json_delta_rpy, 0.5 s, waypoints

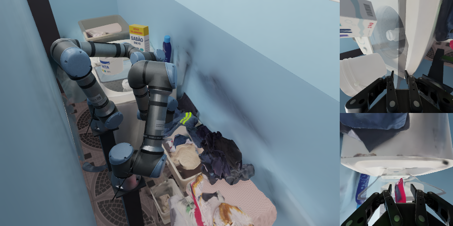R 346 272 334, -8 96 -26, -100 -9 0, 60. L 267 352 417, -39 61 -69, -3 -76 -65, 36. Camera -124 -990 1306, 33 67 -66, 89 -45 0

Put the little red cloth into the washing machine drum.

{"right": {"position": {"x": 1.0, "y": 141.2, "z": -21.1}, "rotation": {"roll": 0.0, "pitch": 0.1, "yaw": -0.1}, "grip": 0.23}, "left": {"grip": 0.40}}
